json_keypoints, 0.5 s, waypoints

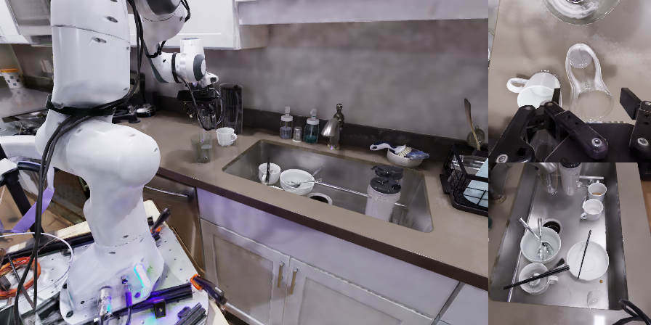R 447 465 142, 14 16 -98, -76 66 0, 77. Camera -12 -485 486, 51 71 -47, 81 -59 -1
{"arm": {"points": [430.3, 445.9, 259.5, 483.2, 433.1, 142.1, 410.0, 496.6, 142.2]}}

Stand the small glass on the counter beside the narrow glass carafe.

{"arm": {"points": [450.9, 393.9, 308.6, 500.4, 388.3, 188.9, 417.5, 441.0, 192.5]}}
